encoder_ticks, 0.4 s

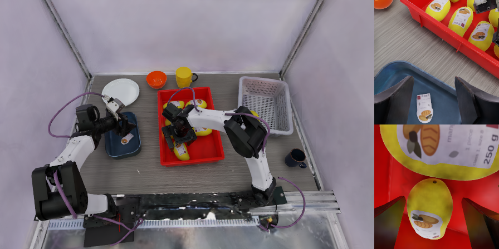R joints 45 119 85 -42 -2 28, 272 5 33, 14 20 -97, 32 -94 -14, 79. L joints 4 80 43 2 50 28, 356 213 153, 58 -72 -37, -78 -63 0, 58. Camera -162 21 923, 52 -6 -85, -11 -99 0
2560,3401,3015,1566,2026,2362,79,2098,2955,2534,2074,2615,2367,58

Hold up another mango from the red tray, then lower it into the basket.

2564,3400,3017,1571,2029,2363,79,2098,2955,2534,2074,2615,2367,58
